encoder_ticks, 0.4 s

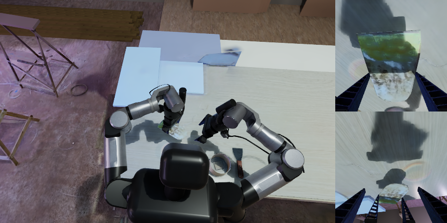R joints -82 -81 52 -112 -113 73 68, 363 -123 185, 9 39 -92, -97 24 1, 101. L joints -109 40 -76 -75 107 91 -27, 404 21 144, 0 0 -100, 81 -58 0, 93. Camera -112 16 1140, 53 4 -85, 8 -100 1
1114,1132,2635,775,766,2881,2825,101,811,2499,1180,1199,3261,3082,1744,93

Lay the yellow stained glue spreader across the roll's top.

1126,1179,2608,814,782,2902,2787,103,765,2437,1174,1211,3283,3068,1474,76
